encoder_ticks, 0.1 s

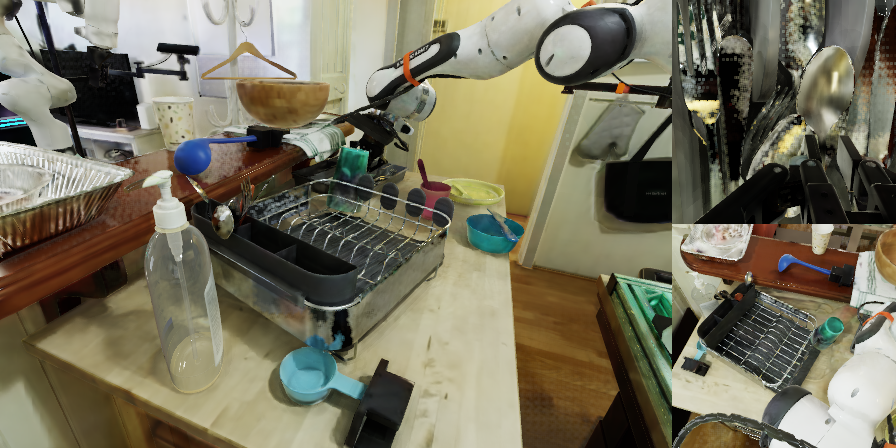R joints -22 57 -10 -65 30 135 54, 755 -359 42, 35 9 -93, 93 -18 33, 17. Camera 391 614 380, 36 -82 -44, -91 -42 4
1793,2694,1940,1311,2394,3579,2657,17

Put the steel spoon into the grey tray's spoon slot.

1795,2676,1937,1294,2393,3577,2657,17
